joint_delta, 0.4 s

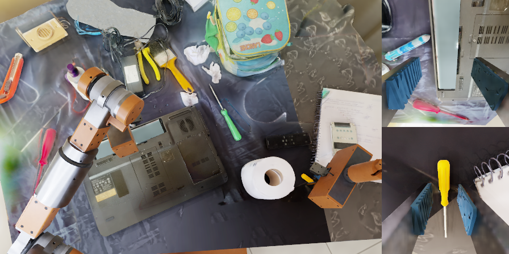R joints 131 -54 -125 -93 51 109 -17, 385 -373 30, 0 0 -100, 74 -67 0, 28. L joints -126 -104 123 -81 -10 118 31, 527 161 121, 0 0 -100, -94 -34 0, 58. Camera 336 48 800, 28 -8 -96, -5 -100 7

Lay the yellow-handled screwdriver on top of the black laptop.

R496500498505498491496499 L500500500500500500500501
